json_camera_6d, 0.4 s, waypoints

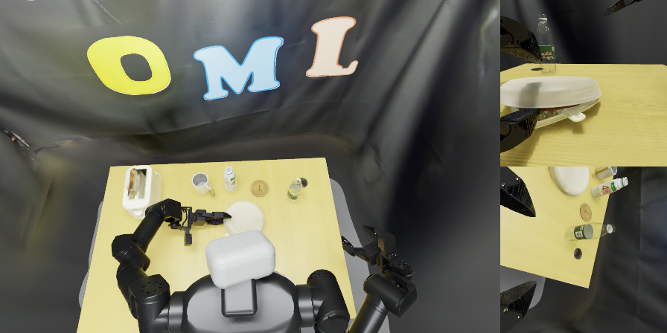R 408 260 1152, -35 -39 85, 91 -37 20, 92. L -103 254 1360, 94 12 33, -34 46 82, 66. Camera 1389, -1 -47 -88
{"right": {"position": [0.408, 0.260, 1.152], "rotation": [-0.240, -0.842, -0.483, 0.906, -0.373, 0.199], "gripper": 0.092}, "left": {"position": [-0.103, 0.254, 1.360], "rotation": [0.053, 0.877, -0.477, -0.344, 0.465, 0.816], "gripper": 0.066}}

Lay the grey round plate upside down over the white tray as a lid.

{"right": {"position": [0.408, 0.260, 1.152], "rotation": [-0.240, -0.842, -0.483, 0.906, -0.373, 0.199], "gripper": 0.092}, "left": {"position": [-0.105, 0.255, 1.365], "rotation": [0.053, 0.880, -0.473, -0.351, 0.460, 0.816], "gripper": 0.066}}
